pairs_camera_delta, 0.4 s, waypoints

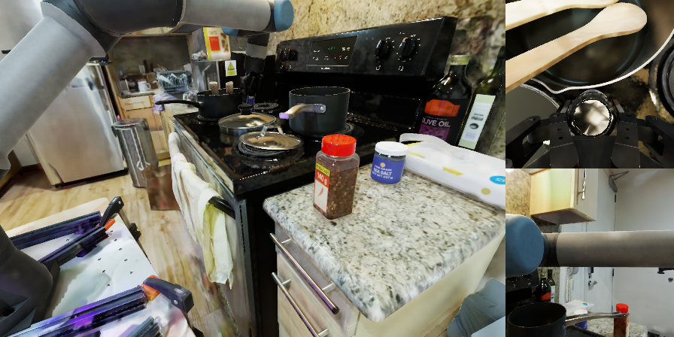R -15 -280 923, -16 83 54, 51 -39 76, 44. Camera 213, -6 -90 -43

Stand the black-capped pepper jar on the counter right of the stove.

position x=-2 y=-1 z=+0 rotation rx=+0.0 ry=-0.1 rz=+0.0 grip=-41
